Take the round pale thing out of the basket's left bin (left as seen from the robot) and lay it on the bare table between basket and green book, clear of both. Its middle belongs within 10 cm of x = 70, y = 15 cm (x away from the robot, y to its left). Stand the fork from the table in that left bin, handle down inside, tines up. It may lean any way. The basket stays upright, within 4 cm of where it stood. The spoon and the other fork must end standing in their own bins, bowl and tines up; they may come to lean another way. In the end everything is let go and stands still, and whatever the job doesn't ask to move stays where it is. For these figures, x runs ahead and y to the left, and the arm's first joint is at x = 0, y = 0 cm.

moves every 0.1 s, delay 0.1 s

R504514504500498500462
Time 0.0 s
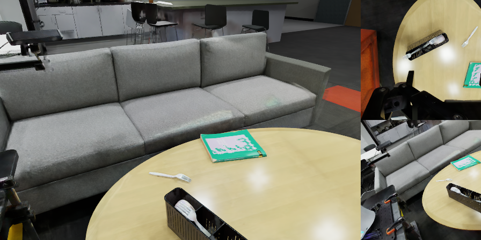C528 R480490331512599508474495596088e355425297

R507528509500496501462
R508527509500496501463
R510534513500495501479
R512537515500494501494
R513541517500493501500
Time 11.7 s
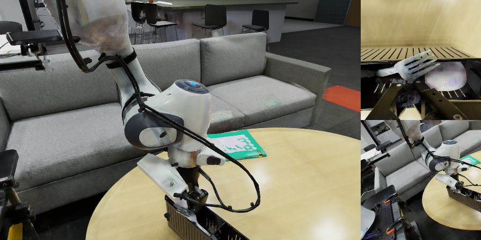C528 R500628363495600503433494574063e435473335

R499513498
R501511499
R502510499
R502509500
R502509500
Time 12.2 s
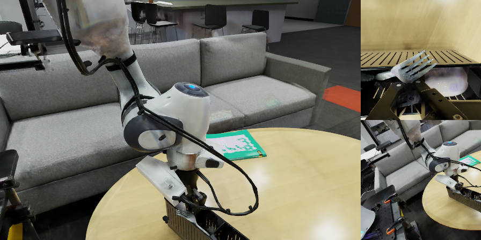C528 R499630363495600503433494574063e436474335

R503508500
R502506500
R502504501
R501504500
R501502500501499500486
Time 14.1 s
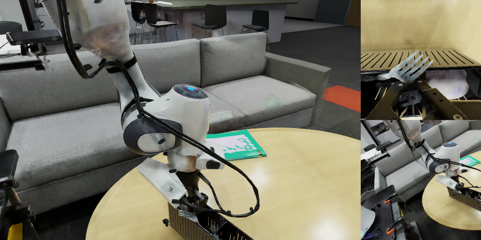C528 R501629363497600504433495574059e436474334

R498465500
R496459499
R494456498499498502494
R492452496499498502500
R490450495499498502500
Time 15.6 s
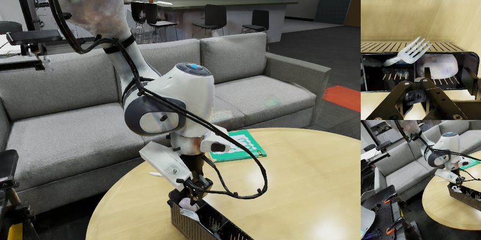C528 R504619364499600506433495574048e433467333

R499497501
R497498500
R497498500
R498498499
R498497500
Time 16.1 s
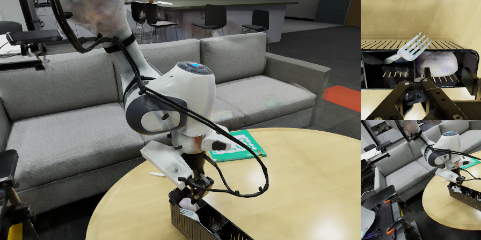C528 R504619365498600505432495574048e433467333

R499497500
R499498500
hold
hold
hold
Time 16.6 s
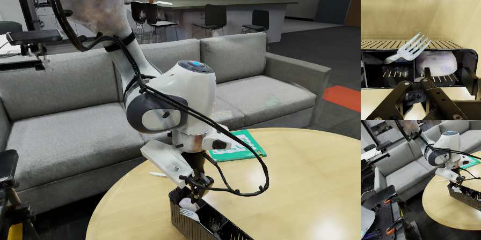C528 R504618365498600505433495574048e433467333

hold
R501503502499500501500
R504506504499501502500
R506511505
R509516506
R509523506
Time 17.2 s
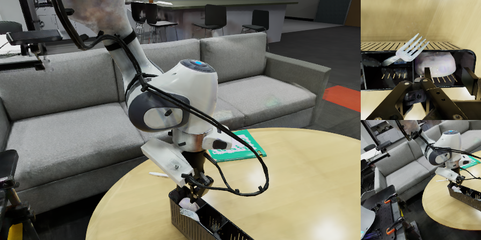C528 R504618365496600505434494575048e433468333

R508528505
R506528503
R505525503
R506520502
R507516502
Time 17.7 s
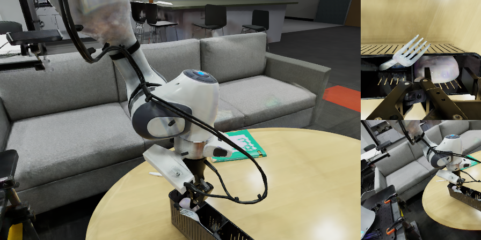C528 R503624365494600504434493575048e435472334

R506513504
R505511505
R504510505
R503510506
R502509506
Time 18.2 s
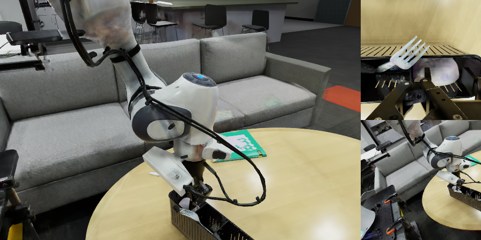C528 R503625366494600504434493575048e435473334

R500509506
R501509505
R501509504
R501509502
R502508501
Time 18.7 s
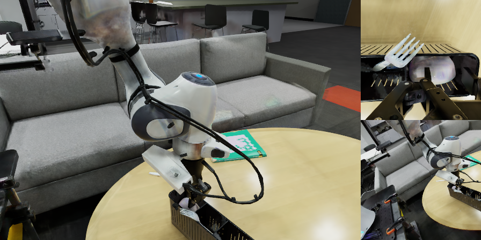C528 R502625367494600505434493575048e435473335

R504508499
R505506498
R505506496499500499509
R506506495499500499509
R506507496499500500514
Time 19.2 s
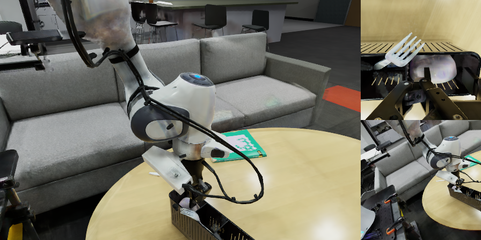C528 R503625367496600505434494575057e435473335

R506506497499499499505
R506505499499499499505
R506504499
R507504499
R507503500
R507503500
R506503499
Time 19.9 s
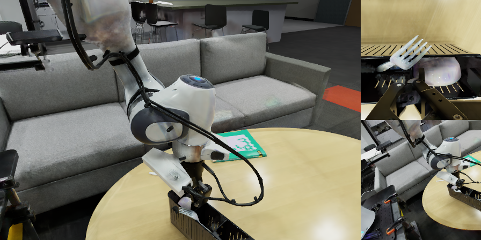C528 R504626367496600504433494574063e436474335

R505503499
R503502499
R502501499
hold
hold
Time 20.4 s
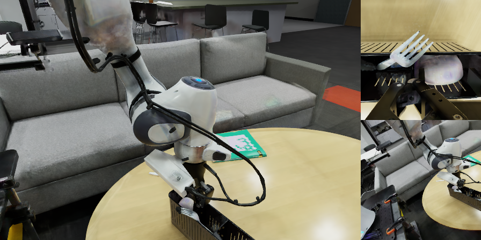C528 R505627367497600504433495574063e436475335

hold
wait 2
R500494497501500501488
R500489495501501501488
R500491496501501501489
R498494498
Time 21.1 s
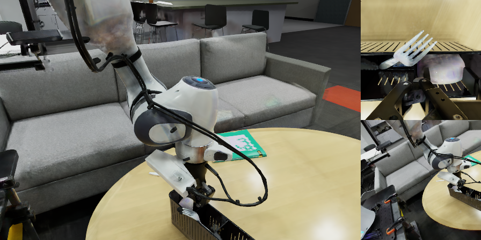C528 R506627365497600503434496575050e436475335

R495498500
R495501500
R494502499
R494504499
R493503500
R492502501
R491501503
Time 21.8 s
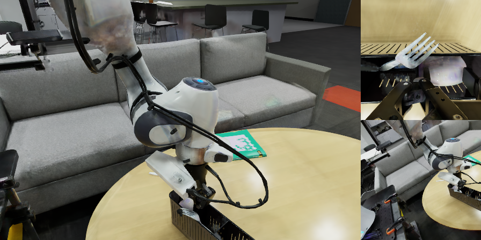C528 R506627365497600503434496575050e436475335

R490500504
R489500506
R487500507
R487500507
R486500507
R487500506
R487499505
R489498503
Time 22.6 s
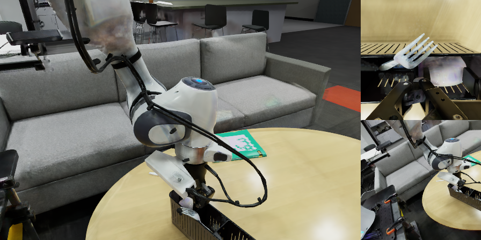C528 R505627366497600503433496574050e436475336

R491498501
R492498500501501502507
R494498499501501502507
R494499500501501502512
R495499500501501502506
R496499501501501501505
R496499501
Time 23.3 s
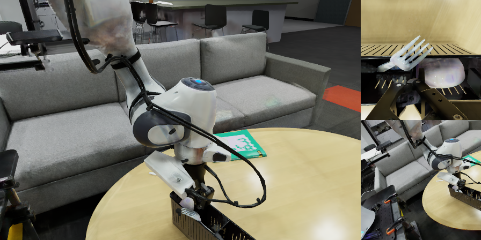C528 R505628366497600503433496574063e436475336

R496499501
R496498501
R496498501
R496498501
R497498501
R498498501
R498498501
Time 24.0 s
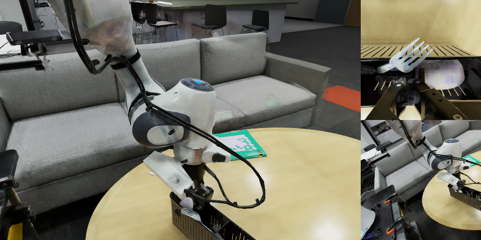C528 R504628366497600503433495575063e436475335

R498497501
R498497501
R499497500
R499497500
R500498500
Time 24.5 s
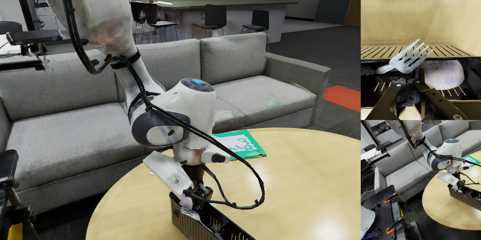C528 R504628366496600504434494575063e436475335

hold
hold
hold
hold
R502498499500499500488
R504495498500499500488
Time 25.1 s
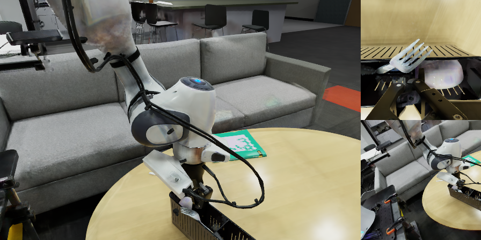C528 R504627366496600504434494575062e436474335

R505496497500499500489
R505499496
R503503496
R502506497
R502507498
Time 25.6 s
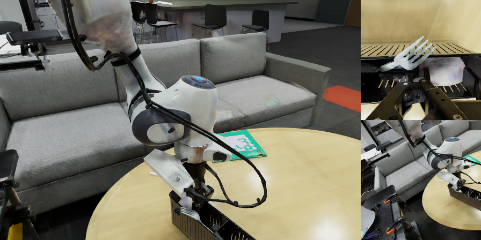C528 R505626365497600504434495575051e436474334

R501508498
R500508499
R500508500
R498508501
R497508503
R496507504
R496507504
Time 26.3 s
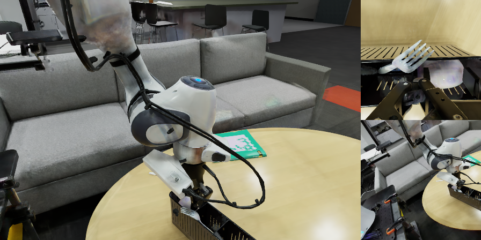C528 R503627366496600505434494575051e436474334

R497506504
R497506505
R497506504
R497506504
R497505503
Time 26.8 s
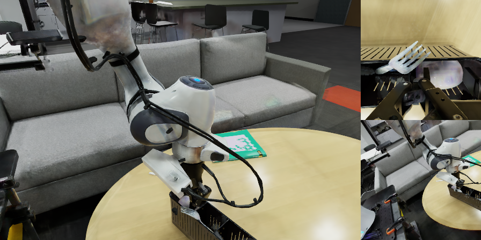C528 R503627367496600505434494575051e436474335

R498504502
R500504500
R502503498
R503503497500499500506
R505504497500499500506
R505505497500499500511
R504505498500499500506
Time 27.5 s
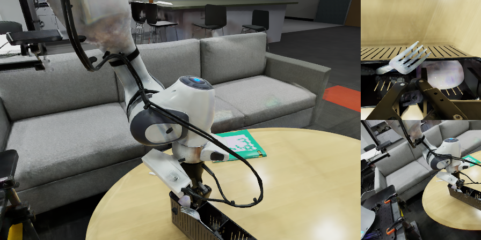C528 R503627366496600505434494575060e436474334

R504505499500499500506
R504505500
R503505500
R503505500
R503505500
R504505500
R504505500
R504504500
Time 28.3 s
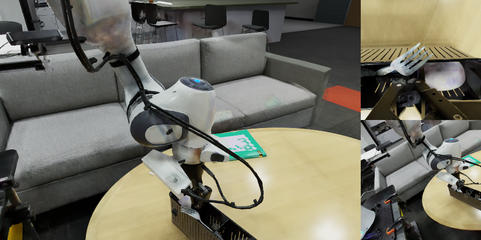C528 R503627366496600505434494575063e436474334

R504503500
R503501500
hold
hold
hold
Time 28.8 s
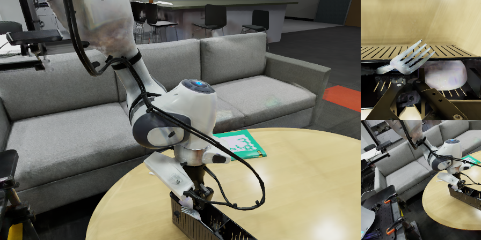C528 R504628366496600505433494574063e436476334

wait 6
R499501500
R500503500
R499505499
R499507499
R499508499
R499509498
R500508499
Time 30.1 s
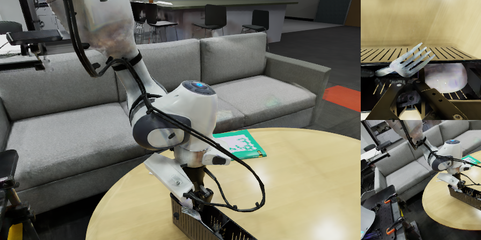C528 R504629366495600505434493574063e437476334

R500507499
R500507499
R500507499
R500507499
R500507499
R500507499
R500507499
R500507500
R500507500
R500507499
R499508498
R498508498
R498508497
R498508497
R498508497
R498506498500500500485
R498503498500500500485
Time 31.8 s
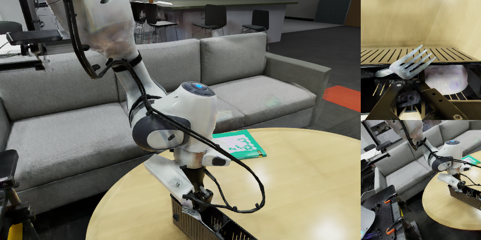C528 R504629365496600505433494574060e437476334

R498503498500500500487
R497504499500500500490
R497503499500500500490
R496503499499500500491
R496501498
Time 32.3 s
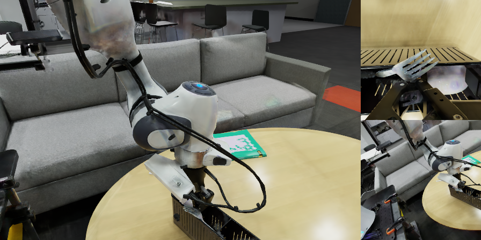C528 R505629366496600505433494574056e437476334

R496499497
R496498497
R495497496
R494494496
R493492495499500501495
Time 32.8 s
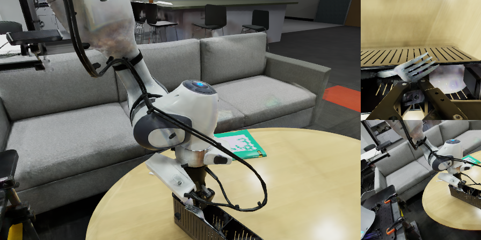C528 R506628366497600505433494574050e437476334

R492490494
R490488494
R489485495
R490481495
R490477496
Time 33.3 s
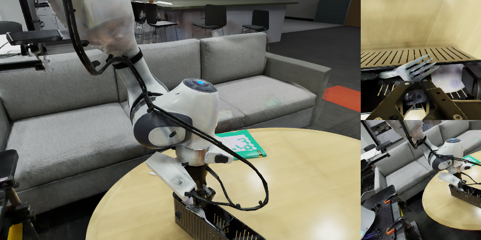C528 R506627365497600505434494575048e436474334

R491473496
R491469497
R491467497
R490466497
R490466497
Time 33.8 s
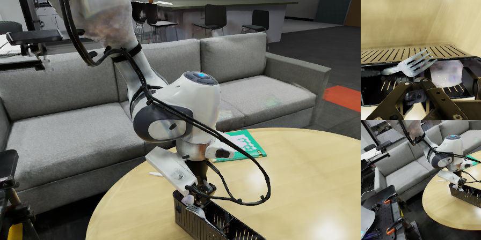C528 R506622365497600505434494575048e435471333

R489466497
R489465497
R489463496
R489461496
R490456496
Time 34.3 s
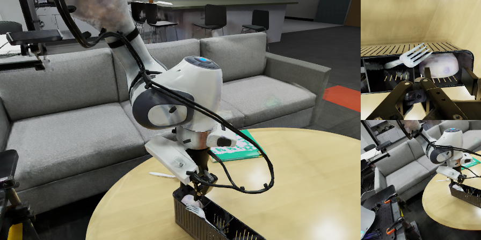C528 R506613365497600506434494574048e432465332

R490452496
R493453501499503501500
R495455504499506501500
R499466514499514501500
R503476522499521501500
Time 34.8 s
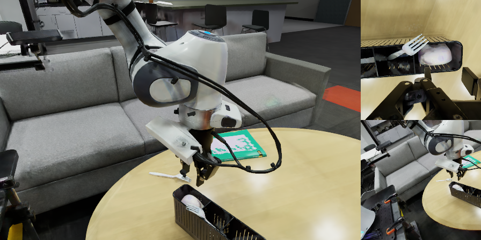C528 R508602367497600507436493577048e429460331

R508485530499526502500
R512490535499527502500
R517494536499528501500
R520497536499529501500
R520501534499529501500
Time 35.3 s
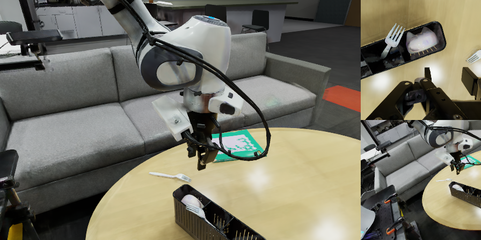C528 R511599378498600509463491593048e428461336

R520504532499529501500
R521509532499526501500
R521513532499523501500
R520522532499516501500
R520529531499510500500
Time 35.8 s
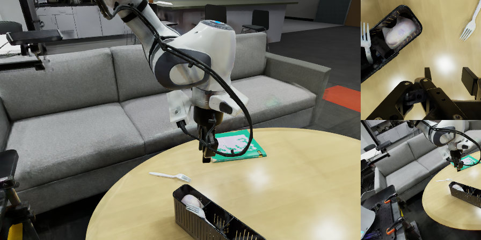C528 R518605390499599510492490599048e430472343

R517526525499506500500
R516530523499504500500
R515531522499504500500
R513526520499504500500
R511525518499503500500
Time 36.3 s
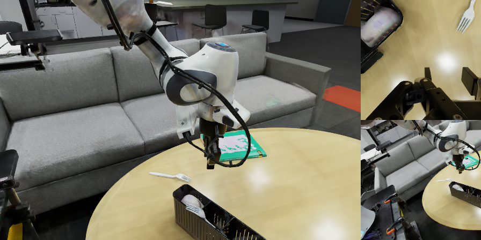C528 R522616395499599510494490599048e433484346

R509522516499503500500
R508518514499503500500
R506511512499503500500
R505508510499503500500
R503505509499503500500
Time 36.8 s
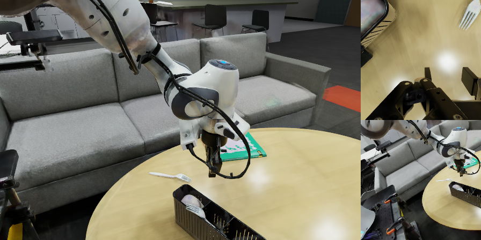C528 R523626398499600510494490599048e435495348

R502504508499503501500
R502503507499503501500
R502503507499503500500
R502504506499503500500
R502504506499503500500
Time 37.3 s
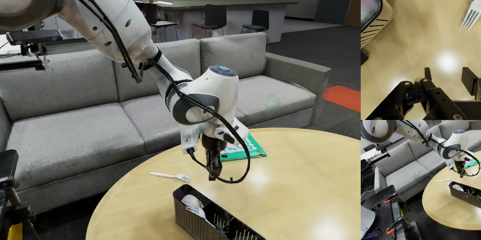C528 R524629398499600510494490599048e435499348

R502501506499503500500
R503498506499503500500
R503495506499503500500
R503493505499503500500
R502493505499503500500
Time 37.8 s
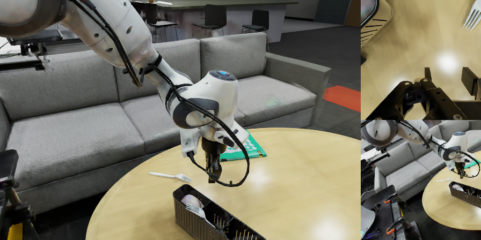C528 R524631399499600510494490599048e435501348

R501493504499503500500
R501494504
R500495502
R499497501
R499498498
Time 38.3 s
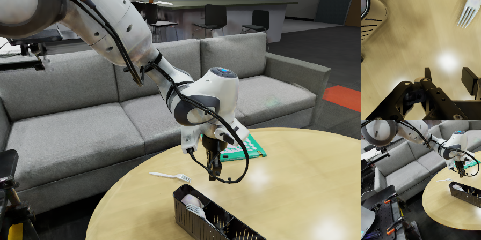C528 R524630400499599510497490599048e435501348

R500499497
R500499496
R500499496
R500499497
R499499498
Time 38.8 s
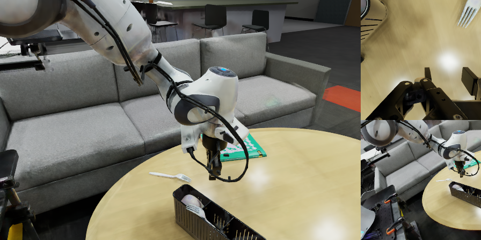C528 R524630400499600509497491600048e435501348

R499499499
R498499500
R498499500
R498499500
hold
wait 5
